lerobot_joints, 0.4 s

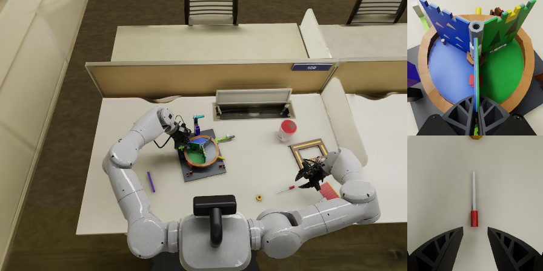R joints 51 -20 -98 -75 35 -45 60, 277 -470 54, -13 44 -89, 96 28 0, 31. L joints -9 -63 37 -62 -56 -2 -63, 493 89 90, -13 -47 -87, -97 25 1, 4. Camera -106 45 1272, 48 -3 -87, -4 -100 1
{"right_j1.pos": 50.6, "right_j2.pos": -19.6, "right_j3.pos": -97.7, "right_j4.pos": -75.4, "right_j5.pos": 34.7, "right_j6.pos": -44.9, "right_j7.pos": 60.2, "right_grip.pos": 35, "left_j1.pos": -9.3, "left_j2.pos": -63.0, "left_j3.pos": 37.4, "left_j4.pos": -62.2, "left_j5.pos": -55.9, "left_j6.pos": -1.9, "left_j7.pos": -62.5, "left_grip.pos": 4}

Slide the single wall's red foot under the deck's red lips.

{"right_j1.pos": 50.6, "right_j2.pos": -19.6, "right_j3.pos": -97.7, "right_j4.pos": -75.4, "right_j5.pos": 34.7, "right_j6.pos": -44.9, "right_j7.pos": 60.2, "right_grip.pos": 35, "left_j1.pos": -9.1, "left_j2.pos": -63.1, "left_j3.pos": 37.2, "left_j4.pos": -62.1, "left_j5.pos": -56.2, "left_j6.pos": -2.1, "left_j7.pos": -62.7, "left_grip.pos": 0}
